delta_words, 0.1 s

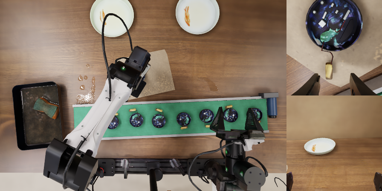R 297 563 -44, 4 5 100, 100 1 -5, 94. L -48 697 48, -1 100 -2, 85 0 -52, 33. Camera 749, 0 100 1, 100 0 0

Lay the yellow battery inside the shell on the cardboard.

R right 0 L left 11 down 14 near 4 tipaway 2 cw 8 tipright 1 close 1
